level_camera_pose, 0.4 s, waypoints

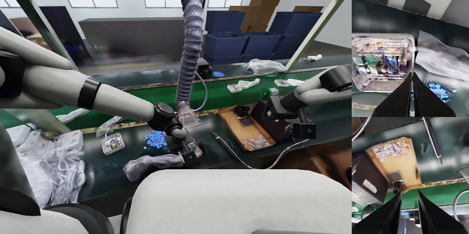R 355 303 291, 0 96 29, -100 0 2, 26. L 12 459 239, -1 100 0, -90 -1 -43, 2. Base. Camera 529, 0 72 69, 100 -1 0
R589576323500596529400500502026 L503615310499600500410499457002 B500500500

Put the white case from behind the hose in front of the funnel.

L504625312499600499409499458000
